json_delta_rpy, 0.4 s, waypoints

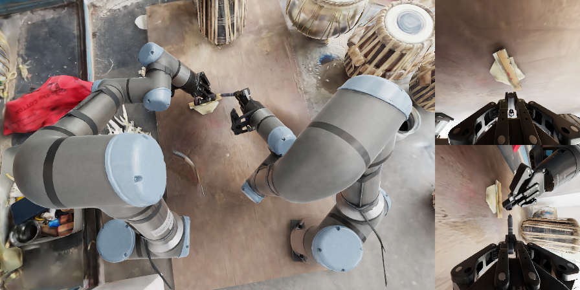R 508 -42 90, 74 40 -54, 51 19 84, 13. L 516 59 57, -3 -56 -83, 100 -4 -1, 16. Camera 82 -3 968, 26 4 -97, 3 -100 -3

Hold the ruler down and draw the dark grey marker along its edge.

{"right": {"position": {"x": -0.1, "y": 0.1, "z": -0.3}, "rotation": {"roll": 0.0, "pitch": 0.1, "yaw": -0.1}, "grip": 0.00}, "left": {"position": {"x": 0.4, "y": -15.6, "z": 2.6}, "rotation": {"roll": 0.1, "pitch": 0.0, "yaw": -0.1}, "grip": 0.00}}
